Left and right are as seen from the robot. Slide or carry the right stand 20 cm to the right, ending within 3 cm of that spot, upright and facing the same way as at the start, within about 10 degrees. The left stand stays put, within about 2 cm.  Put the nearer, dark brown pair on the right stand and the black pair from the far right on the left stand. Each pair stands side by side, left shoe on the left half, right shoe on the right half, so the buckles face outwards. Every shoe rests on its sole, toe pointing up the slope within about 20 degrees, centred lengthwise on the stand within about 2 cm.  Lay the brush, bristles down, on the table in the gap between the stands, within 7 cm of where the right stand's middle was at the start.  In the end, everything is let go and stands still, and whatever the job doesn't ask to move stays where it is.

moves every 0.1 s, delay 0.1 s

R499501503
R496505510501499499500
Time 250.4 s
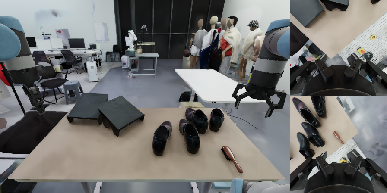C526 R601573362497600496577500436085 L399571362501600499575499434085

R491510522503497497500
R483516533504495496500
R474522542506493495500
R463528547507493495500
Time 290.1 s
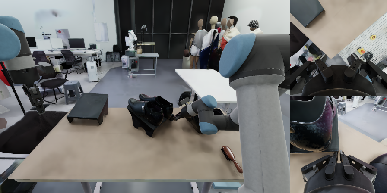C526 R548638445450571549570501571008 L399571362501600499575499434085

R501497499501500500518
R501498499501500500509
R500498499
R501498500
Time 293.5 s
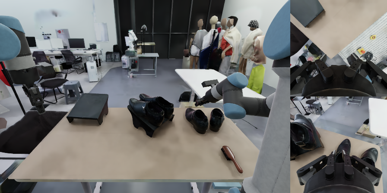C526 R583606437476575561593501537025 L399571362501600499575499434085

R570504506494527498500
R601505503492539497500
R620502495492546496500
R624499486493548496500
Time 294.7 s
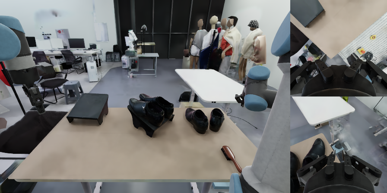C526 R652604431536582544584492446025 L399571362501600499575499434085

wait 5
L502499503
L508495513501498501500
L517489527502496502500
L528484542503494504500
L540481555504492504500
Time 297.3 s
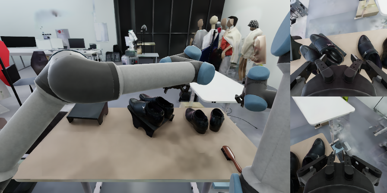C526 R652605431536582544584492446025 L547593439485589543599517500085

L579552478509492493500
L562544479507494494500
L545533482505496495500
L528521489503498497500
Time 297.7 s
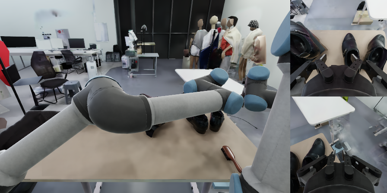C526 R652605431536582544584492446025 L575611433487585551599508511085

L513510495
L504504498
L501502499
hold
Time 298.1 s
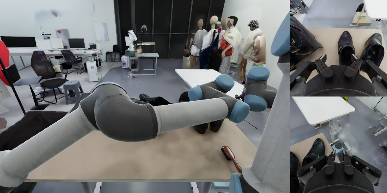C526 R652605431536582544584492446025 L579615431488584553599506512085

L502499499
hold
hold
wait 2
L500506501500500500460
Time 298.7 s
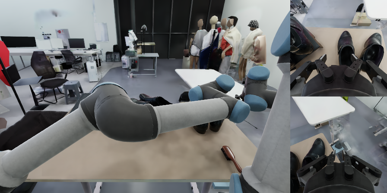C526 R652605431536582544584492446025 L580615431488584553599506512085

L499512503500500500460
L499517504500500500460
L498513504500500500463
L497514505500500500479
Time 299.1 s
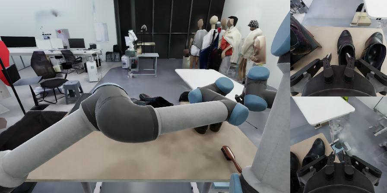C526 R652605431536582544584492446025 L580617431489584553599506512051

L496515506500500500490
L496518507
L496518507
L496518507
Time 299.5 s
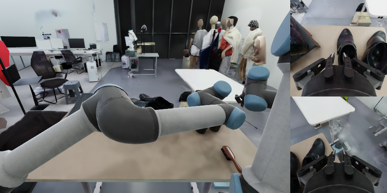C526 R652605431536582544584492446025 L580623432489584553599505512030

L496518507
L496517506
L496517505
L496517505
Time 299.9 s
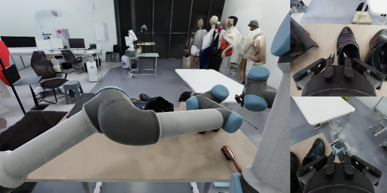C526 R652605431536582544584492446025 L579628434489584553599505512030

L496515504
L497509504
L497504502
L497501502500499501470
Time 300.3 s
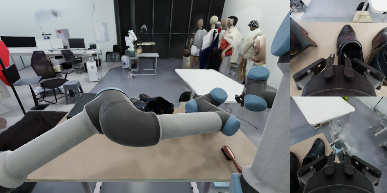C526 R652605431536582544584492446025 L579631435489584553599505512030

L497500502500499501470
L498497502500500500473
L499498501499500500488
L498497501500500500491
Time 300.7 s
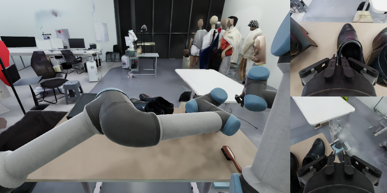C526 R652605431536582544584492446025 L578631435488584553599506512009

L499496502500500500491
L498491502500500500491
L499484502
L499480502
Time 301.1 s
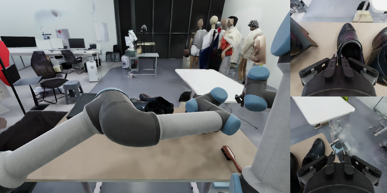C526 R652605431536582544584492446025 L578631435488584553599507512009

L499478503
L499476503
L499475503
L500480502
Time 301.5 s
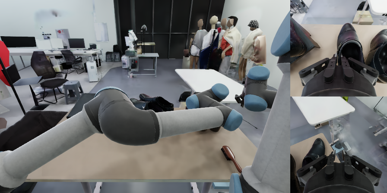C526 R652605431536582544584492446025 L578626435487584553599507512009

L500486502
L499491502
L499491502
L499491502
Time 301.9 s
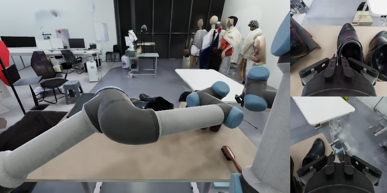C526 R652605431536582544584492446025 L578623435487584553599507512009

L500495502
L500497502
L500499501
hold
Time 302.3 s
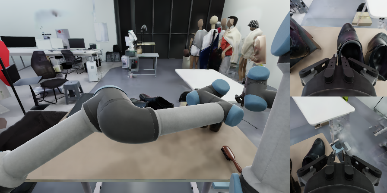C526 R652605431536582544584492446025 L578621435488584553599506512009

hold
hold
hold
L495493504
L481475512501501500491
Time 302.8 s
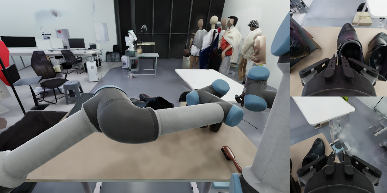C526 R652605431536582544584492446025 L578621435488584553599506512009

L459449523
L436425532502502500491
L414409535502503499491
L395401532503504500491
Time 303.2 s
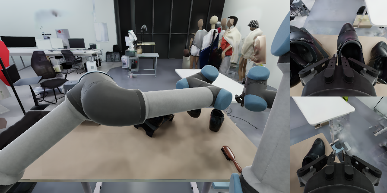C526 R652605431536582544584492446025 L562602443489583554599506511009

L379400524504503500491
L419437512503502501491
L416443505503502501491
L407444499504502501491
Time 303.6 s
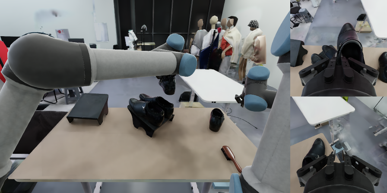C526 R652605431536582544584492446025 L526572451491581558600506507009

L377433493505502501491
L393448487504502501491
L417464485503502502491
L448479489
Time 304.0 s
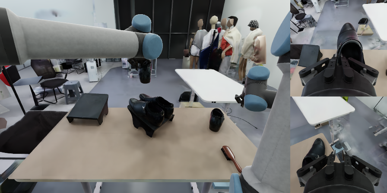C526 R652605431536582544584492446025 L488551447491578562600507505009

L477492494
L494499499
hold
hold
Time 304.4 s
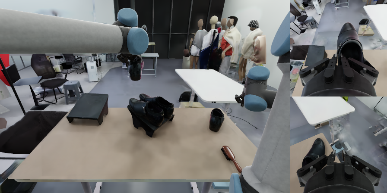C526 R652605431536582544584492446025 L478548445491577563600508504008

hold
L497504503
L487513510
L471526520
L454541529499501499491
L438552534
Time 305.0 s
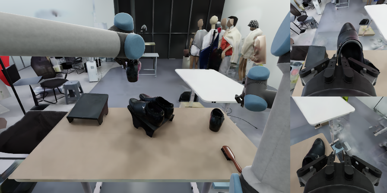C526 R652605431536582544584492446025 L472553450491577563600508504008

L423560535499502499491
L411564532500502500491
L401566526502502500491
L395564517503502501491
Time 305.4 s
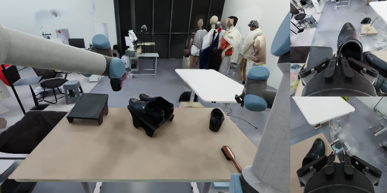C526 R652605431536582544584492446025 L443573461494577564600506502008

L393561507504503501492
L396554497504503502492
L404548489504503502492
L415540483504502503492
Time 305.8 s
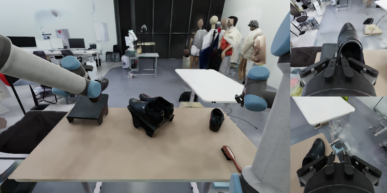C526 R652605431536582544584492446025 L405593463495573568600508499008

L430533481504502503492
L448524482503502503492
L468516488
L486509494
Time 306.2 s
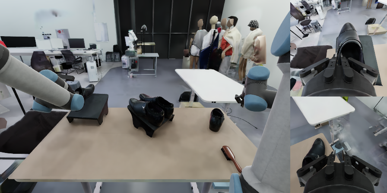C526 R652605431536582544584492446025 L381603456494569572599511497008

L497506498
L501504500
L501504500
L501504500
L501503500
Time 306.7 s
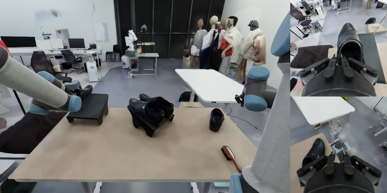C526 R652605431536582544584492446025 L379603455494569572599512497008

L501502500
hold
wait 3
L500506499501499500492
L500512498
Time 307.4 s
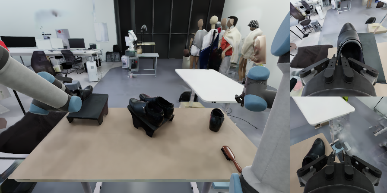C526 R652605431536582544584492446025 L379604455494569572599512497008

L500512498
L500510498
L500510498
L500508498500500501514
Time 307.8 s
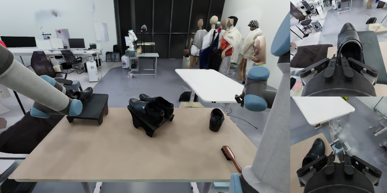C526 R652605431536582544584492446025 L379608454494569572599512497008

L500504499500500501514
L500500500500500500514
hold
hold
